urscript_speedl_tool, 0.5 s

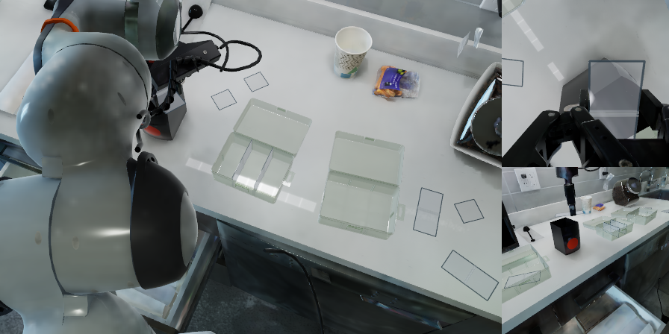R -181 803 581, -5 100 -5, -80 -7 -60, 50. Camera 962, 0 89 45, 100 0 0

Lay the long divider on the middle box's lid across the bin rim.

speedl(in_tool([-0.044, 0.073, 0.051, 0.05, -0.02, 0.10]), a=5)
rq_move(226)
